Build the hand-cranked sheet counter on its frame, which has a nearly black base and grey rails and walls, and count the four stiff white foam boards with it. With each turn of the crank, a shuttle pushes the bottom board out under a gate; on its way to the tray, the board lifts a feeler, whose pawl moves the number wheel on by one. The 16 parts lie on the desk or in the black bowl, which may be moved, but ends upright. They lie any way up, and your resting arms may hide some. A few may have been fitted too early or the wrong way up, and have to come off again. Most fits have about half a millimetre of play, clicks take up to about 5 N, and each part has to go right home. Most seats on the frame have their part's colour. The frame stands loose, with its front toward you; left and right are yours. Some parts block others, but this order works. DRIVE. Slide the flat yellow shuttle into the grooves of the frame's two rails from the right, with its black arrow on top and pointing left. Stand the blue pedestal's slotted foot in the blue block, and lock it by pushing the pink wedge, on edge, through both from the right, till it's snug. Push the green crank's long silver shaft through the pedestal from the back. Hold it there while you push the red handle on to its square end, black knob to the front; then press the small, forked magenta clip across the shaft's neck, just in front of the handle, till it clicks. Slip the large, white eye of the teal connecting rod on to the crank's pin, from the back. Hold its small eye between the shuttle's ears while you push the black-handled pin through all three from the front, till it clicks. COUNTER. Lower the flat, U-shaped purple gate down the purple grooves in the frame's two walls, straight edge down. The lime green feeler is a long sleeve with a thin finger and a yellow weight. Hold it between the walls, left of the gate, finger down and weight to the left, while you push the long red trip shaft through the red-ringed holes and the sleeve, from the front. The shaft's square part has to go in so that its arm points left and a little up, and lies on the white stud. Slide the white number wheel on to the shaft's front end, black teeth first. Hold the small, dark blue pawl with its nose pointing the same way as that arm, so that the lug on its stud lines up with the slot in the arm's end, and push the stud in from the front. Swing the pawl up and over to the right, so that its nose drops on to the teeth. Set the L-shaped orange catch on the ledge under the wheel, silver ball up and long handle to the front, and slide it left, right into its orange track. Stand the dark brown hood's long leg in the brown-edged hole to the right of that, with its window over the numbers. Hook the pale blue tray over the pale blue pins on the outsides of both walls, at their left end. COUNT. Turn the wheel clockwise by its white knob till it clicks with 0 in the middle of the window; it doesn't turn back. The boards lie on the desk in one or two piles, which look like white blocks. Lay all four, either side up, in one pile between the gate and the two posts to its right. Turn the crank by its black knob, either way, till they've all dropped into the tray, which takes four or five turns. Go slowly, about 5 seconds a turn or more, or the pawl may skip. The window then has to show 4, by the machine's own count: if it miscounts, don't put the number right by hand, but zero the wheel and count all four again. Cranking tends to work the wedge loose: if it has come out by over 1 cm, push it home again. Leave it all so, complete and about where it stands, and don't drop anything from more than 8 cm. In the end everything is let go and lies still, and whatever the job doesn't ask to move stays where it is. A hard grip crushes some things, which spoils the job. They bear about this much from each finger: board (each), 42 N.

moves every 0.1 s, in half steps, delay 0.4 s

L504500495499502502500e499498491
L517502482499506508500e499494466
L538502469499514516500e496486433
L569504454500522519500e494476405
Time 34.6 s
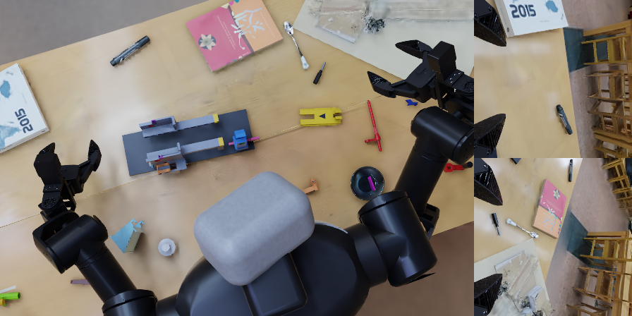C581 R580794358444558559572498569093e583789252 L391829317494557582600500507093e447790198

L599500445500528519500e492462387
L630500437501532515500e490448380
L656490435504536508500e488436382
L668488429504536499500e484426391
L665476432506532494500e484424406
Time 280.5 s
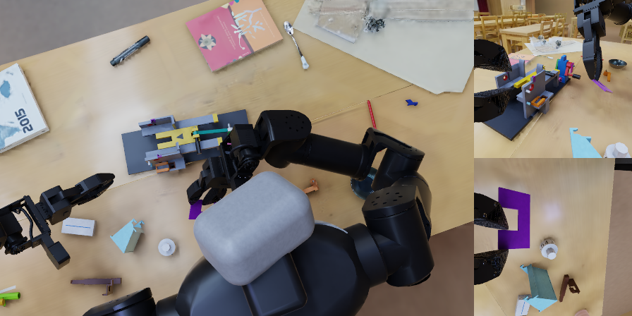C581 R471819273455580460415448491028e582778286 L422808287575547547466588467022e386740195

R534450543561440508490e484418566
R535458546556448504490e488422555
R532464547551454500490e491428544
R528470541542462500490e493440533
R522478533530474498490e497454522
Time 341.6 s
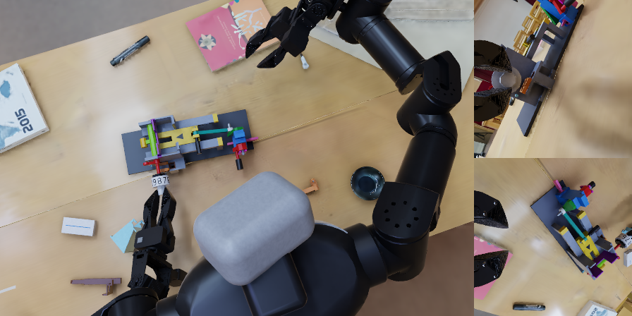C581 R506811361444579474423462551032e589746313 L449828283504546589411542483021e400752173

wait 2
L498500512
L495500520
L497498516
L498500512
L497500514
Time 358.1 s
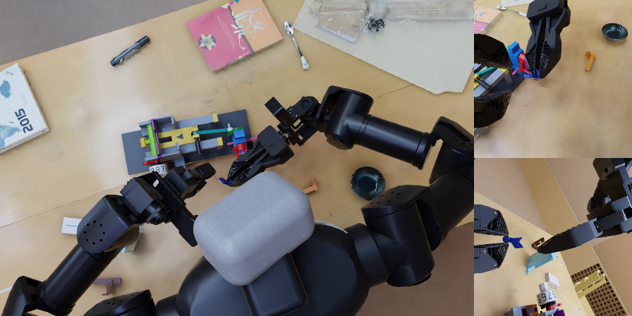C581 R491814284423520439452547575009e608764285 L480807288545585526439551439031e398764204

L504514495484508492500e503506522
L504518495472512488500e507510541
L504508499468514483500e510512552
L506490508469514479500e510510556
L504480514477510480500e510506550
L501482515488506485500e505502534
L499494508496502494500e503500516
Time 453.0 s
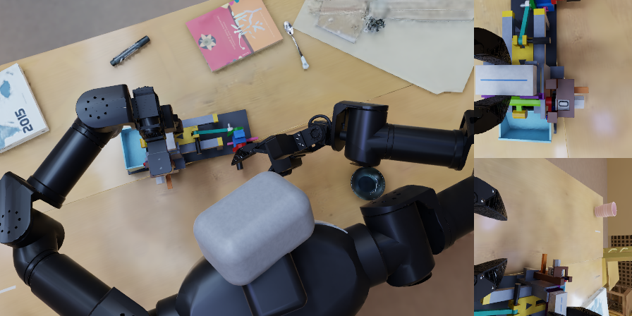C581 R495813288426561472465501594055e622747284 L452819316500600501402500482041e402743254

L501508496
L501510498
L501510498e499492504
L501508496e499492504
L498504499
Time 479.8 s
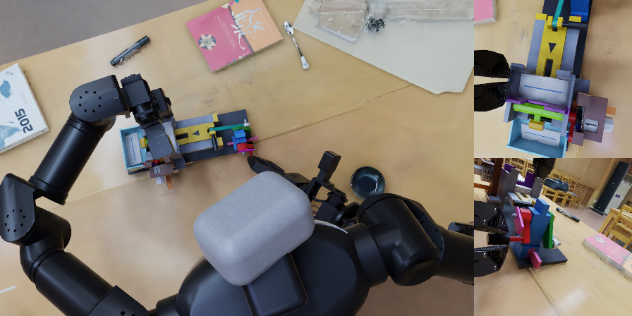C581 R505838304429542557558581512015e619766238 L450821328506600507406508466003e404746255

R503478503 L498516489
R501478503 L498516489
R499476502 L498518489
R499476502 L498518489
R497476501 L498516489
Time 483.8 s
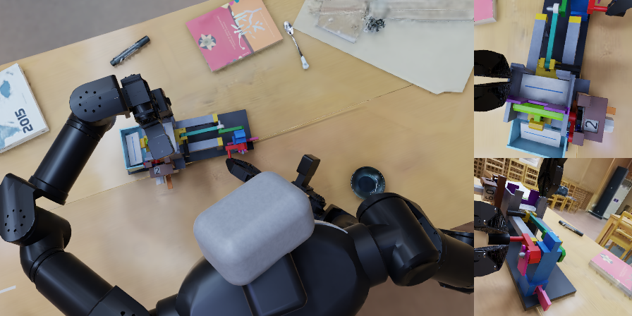C581 R491831301428540557556582513015e611772235 L450821328506600507406508466003e404746255

R506518500 L498516489
R506516500 L498516489
R508516503 L498518489
R506514502 L498518489
R506512502 L498516489
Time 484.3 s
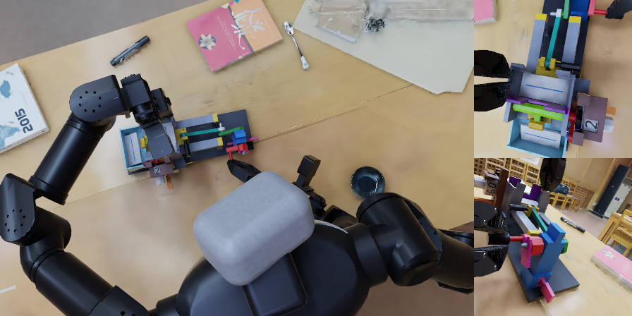C581 R492835301429541557557581513015e611773235 L450821328506600507406508466003e404746255

R508510503 L498516489
R508510501 L498518489
R508510501 L498518489
R506508500 L498516489
R508508501 L498516489
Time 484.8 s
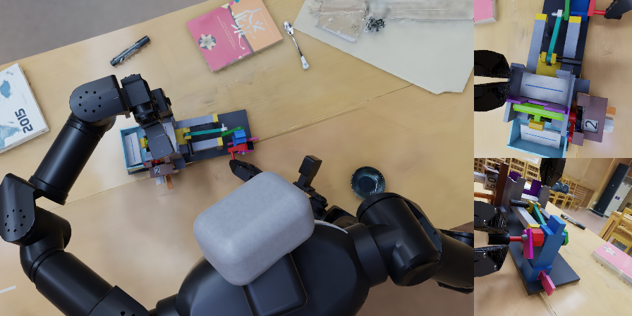C581 R493837301429541557557581513015e611773235 L450821328506600507406508466003e404746255

R510508501 L498518489
R510508501 L498518489
R511508504 L498516489
R508506503 L498516489
R506504502 L498518489
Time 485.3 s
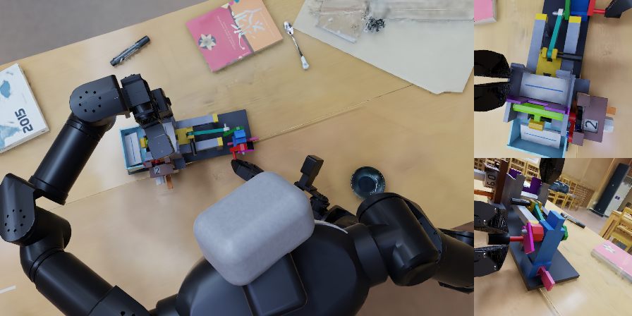C581 R494838302429541557557581513015e611773235 L450821328506600507406508466003e404746255

L498518489
L498516489
L498516489
L498518489
L498518489
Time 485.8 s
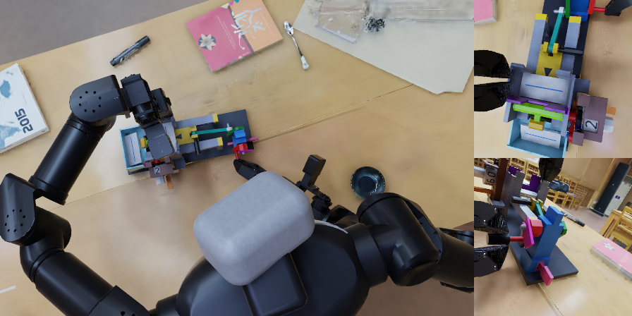C581 R496839302429541557557581512015e612772236 L450821328506600507406508466003e404746255

L498516489
L498516489
L498518489
L498518489
L498516489
L498516489
L498518489
R506504502 L498518489
R514508503 L498516489
R520508505 L498516489
R521506505 L498518489
R523502508 L498518489
R523500508 L498516489
R521496507 L498516489
R521494507 L498518489
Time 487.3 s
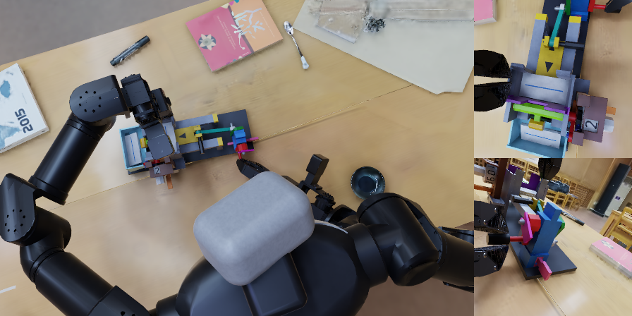C581 R498840303428541557557581513015e613771236 L450821328506600507406508466003e404746255

R518492508 L498518489
R516490508 L498516489
R516486508 L498516489
R514484507 L498518489
R513482506 L498518489
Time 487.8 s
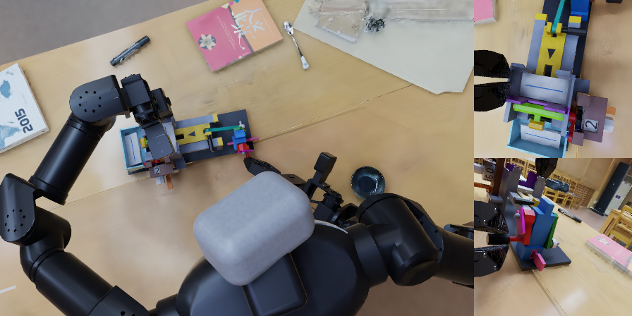C581 R503840303429542556557581513015e617768237 L450821328506600507406508466003e404746255

R509480505 L498516489
R507480504 L498516489
R504478506 L498518489
R502478505 L498518489
R502476505 L498516489
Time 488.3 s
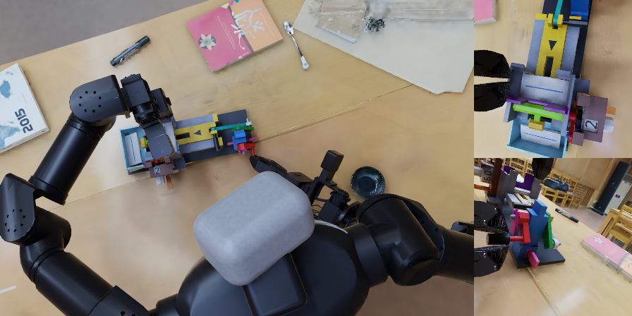C581 R507837304429542556558581512015e620765238 L450821328506600507406508466003e404746255

R499476502 L498516489
R497476501 L498518489
R496474501 L498518489
R496474501 L498516489
R493474502 L498516489
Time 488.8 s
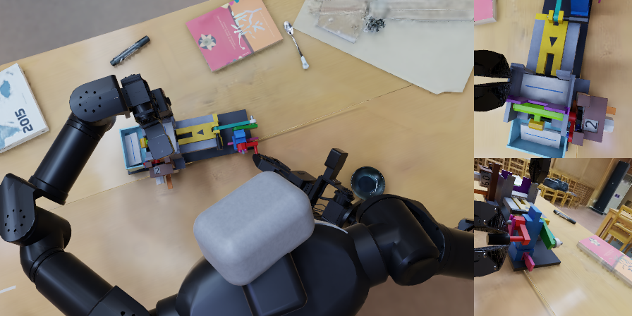C581 R508833305429542557558581512015e622762240 L450821328506600507406508466003e404746255

R491476501 L498518489
R487476500 L498518489
R486476497 L498516489
R484476497 L498516489
R482478496 L498518489
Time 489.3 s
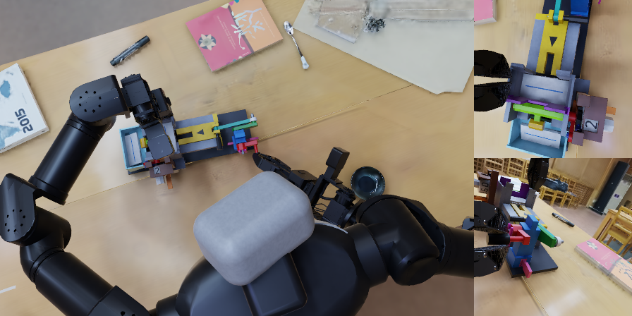C581 R508828305429542557558581512015e624760240 L450821328506600507406508466003e404746255

R479480495 L498518489
R477480494 L498516489
R476482496 L498516489
R474484495 L498518489
R473486493 L498518489
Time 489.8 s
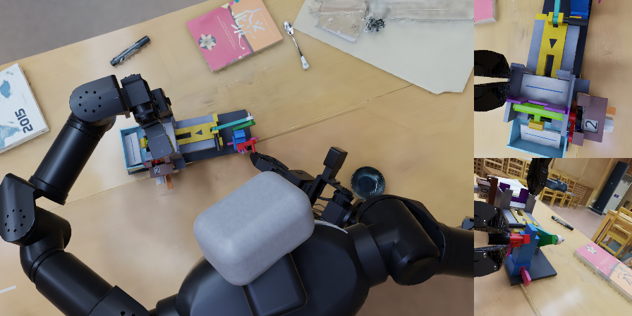C581 R506825304430543557558580512015e624760240 L450821328506600507406508466003e404746255

R471490492 L498516489
R471494492 L498516489
R474498491 L498518489
R475502492 L498518489
R475504492 L498516489
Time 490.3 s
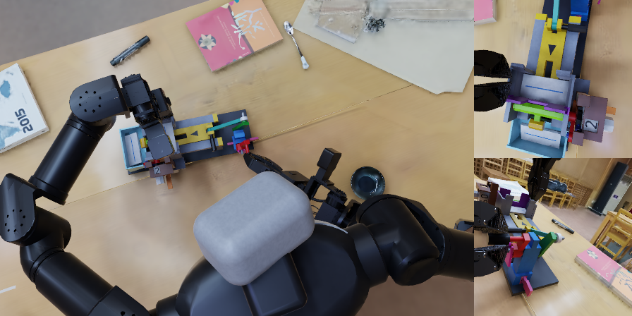C581 R502823303430542558558580512015e622763239 L450821328506600507406508466003e404746255

R475508492 L498516489
R478512490 L498518489
R482516492 L498518489
R484518492 L498516489
R486520491 L498516489
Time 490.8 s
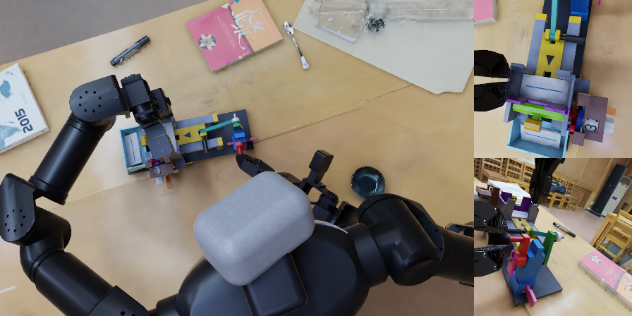C581 R497822303430541558557581512015e618766237 L450821328506600507406508466003e404746255

R488522492 L498518489
R490524492 L498518489
R492526493 L498516489
R494528494 L498516489
R498528493 L498518489
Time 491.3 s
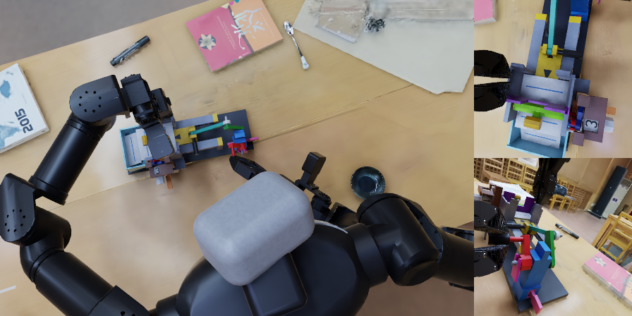C581 R493825302429540558557581513015e615769236 L450821328506600507406508466003e404746255

R500530494 L498518489
R501530496 L498516489
R503530497 L498516489
R505530498 L498518489
R503522497 L498518489
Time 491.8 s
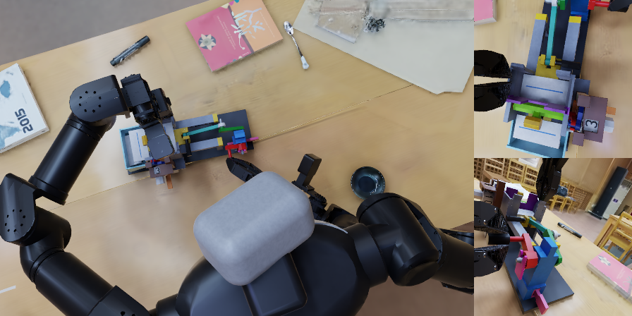C581 R491828301429540558556582513015e613772235 L450821328506600507406508466003e404746255

R505520498 L498516489
R507520498 L498516489
R507518498 L498518489
R506516500 L498518489
R506516502 L498516489
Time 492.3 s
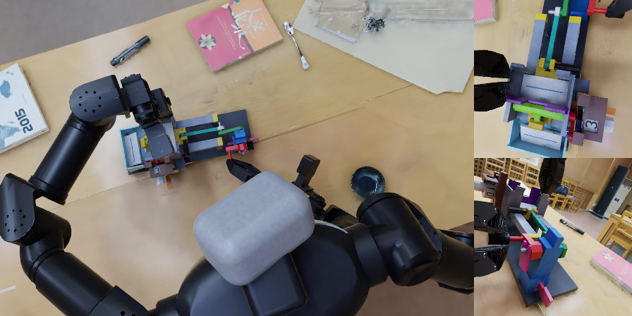C581 R491833301428540557557581513015e611773235 L450821328506600507406508466003e404746255

R508514503 L498516489
R506512502 L498518489
R506510502 L498518489
R508510503 L498516489
R508510503 L498516489
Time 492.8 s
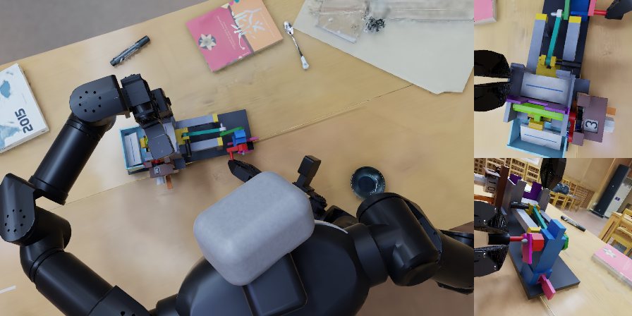C581 R492836301429541557557581513015e611773235 L450821328506600507406508466003e404746255

R509510503 L498518489
R508508503 L498518489
R508508501 L498516489
R508506501 L498516489
R510506501 L498518489
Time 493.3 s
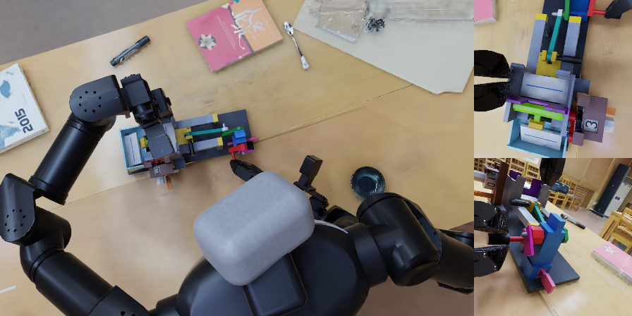C581 R494838302429541557557581513015e611773235 L450821328506600507406508466003e404746255

R510506501 L498518489
R508506503 L498516489
R506504502 L498516489
L498518489
L498518489
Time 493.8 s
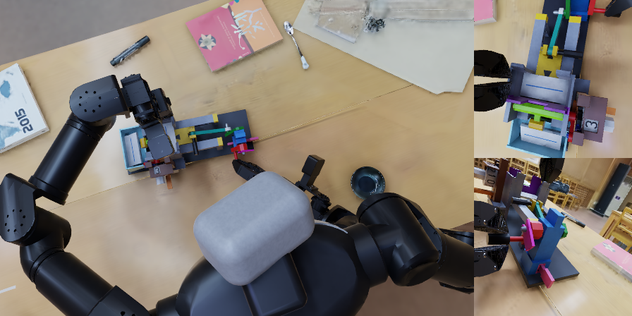C581 R495839302429541557557581513015e612772235 L450821328506600507406508466003e404746255

L498516489
L498516489
L498518489
L498518489
L498516489
L498516489
L498518489
L498518489
L498516489
L498516489
L498518489
L498518489
R506504502 L498516489
R513508505 L498516489
R519506506 L498518489
R521506505 L498518489
R523502506 L498516489
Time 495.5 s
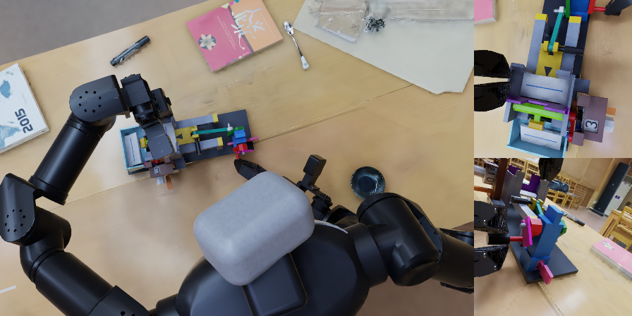C581 R496839302429541557557581513015e612772235 L450821328506600507406508466003e404746255

R523500508 L498516489
R521496507 L498518489
R519494506 L498518489
R519490506 L498516489
R516488508 L498516489
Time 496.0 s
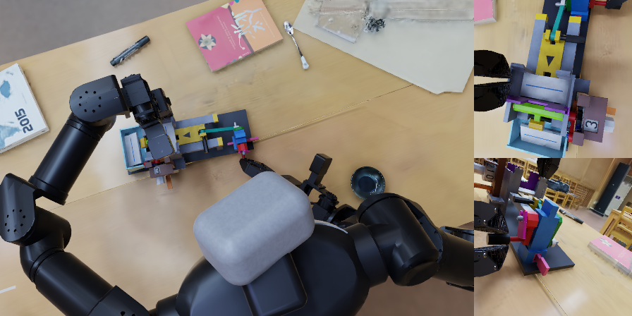C581 R500840303429541557557581513015e615770236 L450821328506600507406508466003e404746255

R514486507 L498518489
R513484506 L498518489
R511482506 L498516489
R508480507 L498516489
R506478506 L498518489
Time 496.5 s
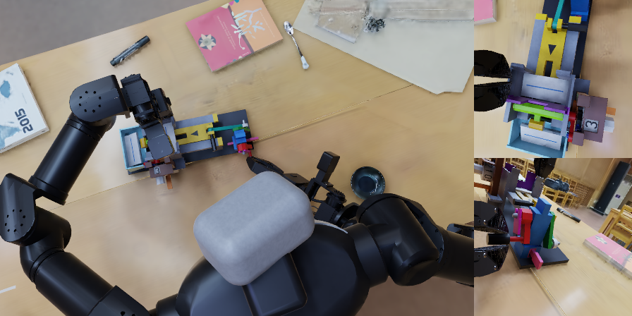C581 R505839304429542556557581512015e618767238 L450821328506600507406508466003e404746255

R506478506 L498518489
R502476505 L498516489
R501476504 L498516489
R499474504 L498518489
R497474501 L498518489
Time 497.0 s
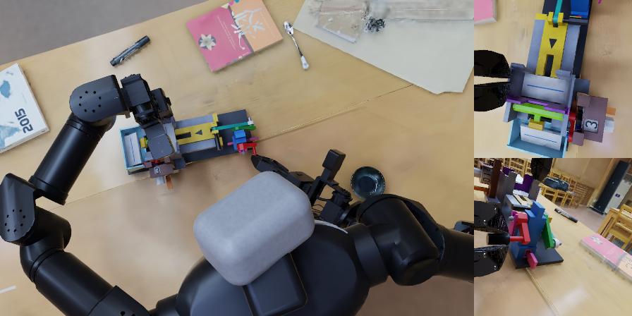C581 R508835304429542557558581512015e621764239 L450821328506600507406508466003e404746255

R496474501 L498516489
R493474502 L498516489
R491474501 L498518489
R489472501 L498518489
R487474500 L498516489
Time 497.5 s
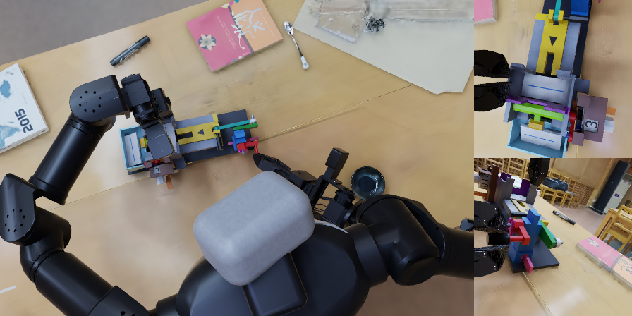C581 R509831305430543557558581512015e623761240 L450821328506600507406508466003e404746255

R485474499 L498516489
R484476497 L498518489
R482476496 L498518489
R479478495 L498516489
R477478494 L498516489
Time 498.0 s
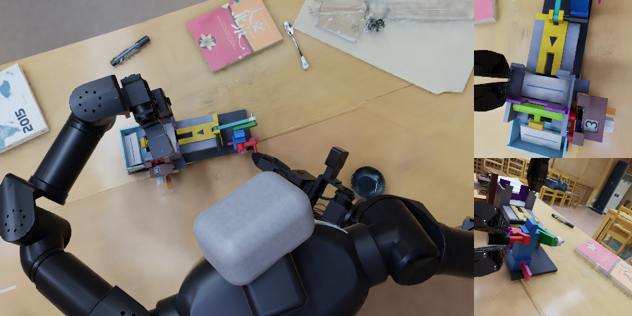C581 R508827305430543557558580511015e624760240 L450821328506600507406508466003e404746255

R474480495 L498518489
R472482495 L498518489
R471486492 L498516489
R471488492 L498516489
R471494492 L498518489
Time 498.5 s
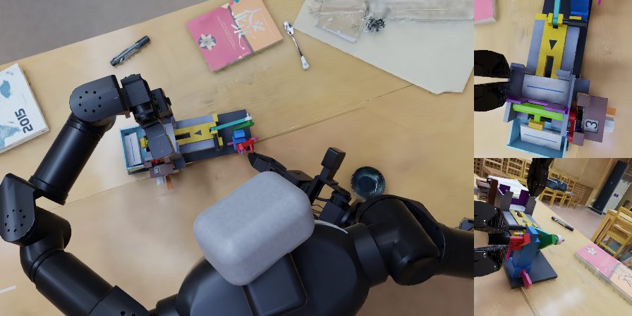C581 R505824304430543557559580511015e623761239 L450821328506600507406508466003e404746255

R471498492 L498518489
R474502491 L498516489
R475504492 L498516489
R477508492 L498518489
R478512490 L498518489
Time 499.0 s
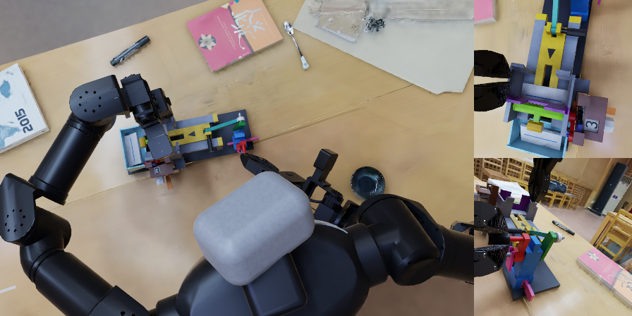C581 R500822303430542558558581512015e621764238 L450821328506600507406508466003e404746255

R480516491 L498516489
R484518492 L498516489
R486520491 L498518489
R488522492 L498518489
R490524492 L498516489
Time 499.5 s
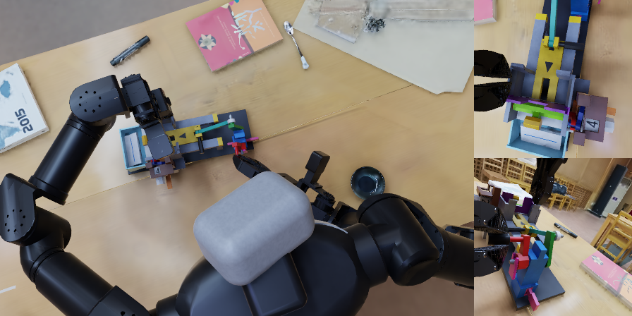C581 R495823302429541558557581513015e617768236 L450821328506600507406508466003e404746255

R492526493 L498516489
R494528494 L498518489
R498528495 L498518489
R499528496 L498516489
R501528496 L498516489
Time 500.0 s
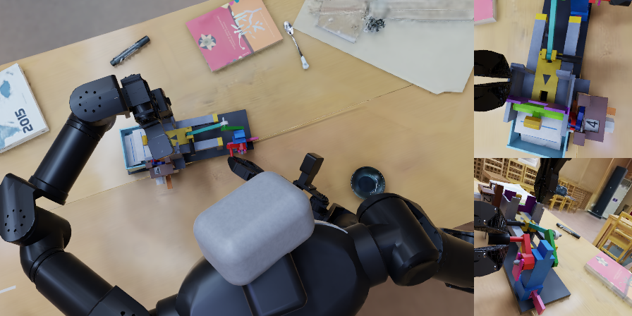C581 R492826302429540558556582513015e614771235 L450821328506600507406508466003e404746255

R503528497 L498518489
R503528497 L498518489
R503522497 L498516489
R505520498 L498516489
R505518498 L498518489
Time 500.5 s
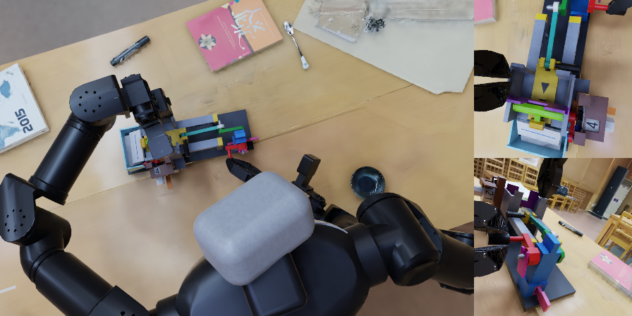C581 R491831301429540557556582513015e612772235 L450821328506600507406508466003e404746255

R506516500 L498518489
R506516500 L498516489
R506514502 L498516489
R506514502 L498518489
R506510502 L498518489
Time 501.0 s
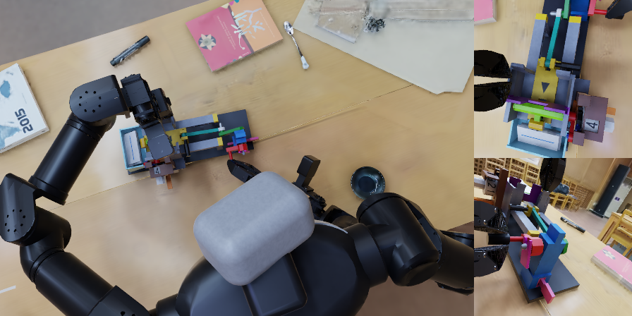C581 R492834301429541557557581513015e611773234 L450821328506600507406508466003e404746255

R506510502 L498516489
R506508502 L498516489
R508508503 L498518489
R508508503 L498518489
R506506502 L498516489
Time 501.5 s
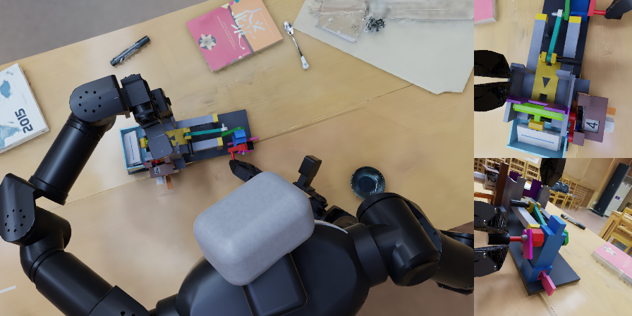C581 R493837301429541557557581513015e611773235 L450821328506600507406508466003e404746255

R506506500 L498516489
R508506501 L498518489
R510506501 L498518489
R510506501 L498516489
R506504502 L498516489
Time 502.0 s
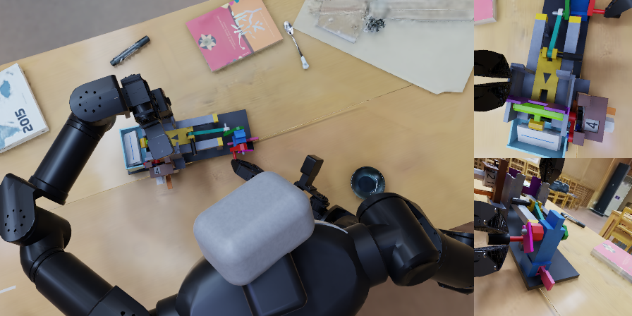C581 R494838302429541557557581513015e611773235 L450821328506600507406508466003e404746255

R504502501 L498518489
L498518489
L498516489
L498516489
L498518489
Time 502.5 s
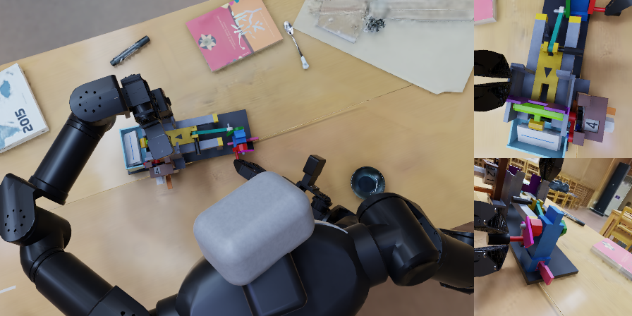C581 R496839302429541557557581513015e612772235 L450821328506600507406508466003e404746255

L498518489
L498516489
L498516489
L498518489
L498518489
L498516489
L498516489
L498518489
R500500500500500500526 L499512491
R500500500500500500526 L498508495
R509496492500500500522 L499508496500500500500
R516490484500500500510 L499508496
R519488481 L499506496
R519488481 L499504496
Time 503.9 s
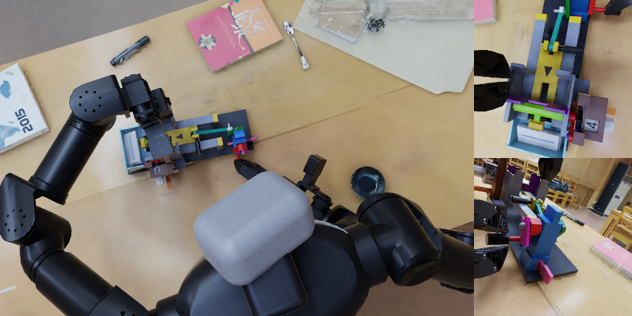C581 R496839302429541557557581512024e612772235 L450821328506600506406508466003e404746255

R519488481 L499504497
R520488479 L499504497
R520488479 L499502497
R516492484 L498502499
R505496491 L499490497500500500527
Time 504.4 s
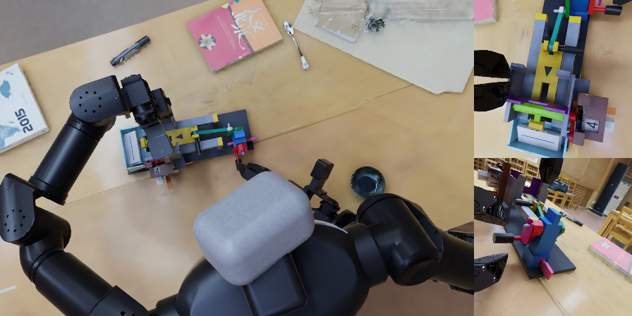C581 R501837299429541557557581512040e616768234 L450821328506600507406508466003e404746255

L499480497500500500527
L496476499500500500520
L495474502500498500507
L495478502
L495480502
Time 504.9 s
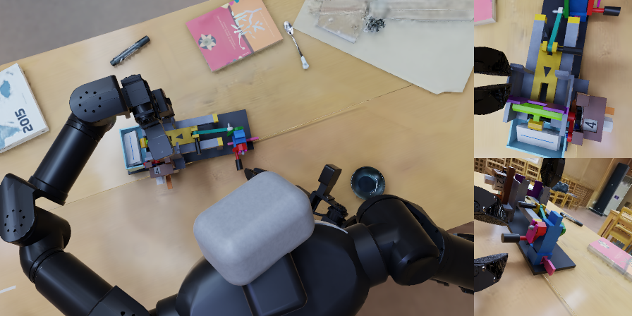C581 R504835296429541557557581512040e619764233 L450821327506600507406508466009e404746255

L496484501
L496484501
L496484501
L495484502
L495486502
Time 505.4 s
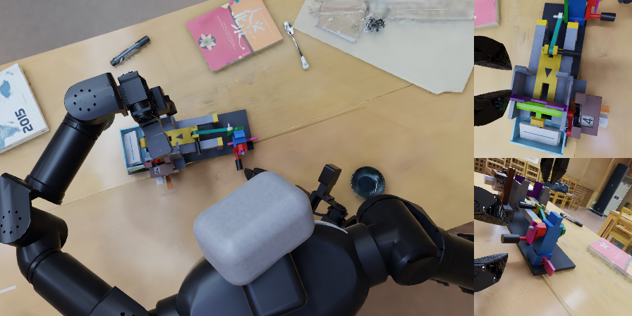C581 R504835296429541557557581513040e619764233 L450816327507600506406508466028e403744255

L496486501
L496486501
L496488501
L496488501
L496488501e493482502
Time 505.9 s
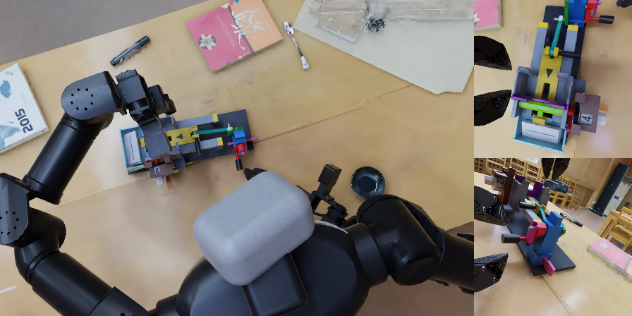C581 R504835296429541557557581513040e619764233 L450813327507600506406508466028e402743255

L497486503e493480502
L494488500
L496490499
L496490499
L496490501
